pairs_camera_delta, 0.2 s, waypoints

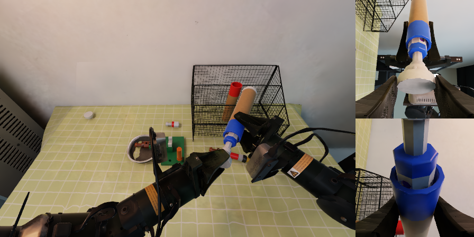R 152 12 380, -58 -58 57, -3 -69 -72, 40. L 85 91 311, 86 -36 36, 0 -71 -71, 42. Camera 548, -2 -69 -73

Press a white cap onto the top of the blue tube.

R: position x=+0 y=+0 z=+0 rotation rx=+0.1 ry=-0.1 rz=-0.1 grip=-40 | L: position x=+15 y=-22 z=+14 rotation rx=+0.8 ry=+0.8 rz=-0.7 grip=-42
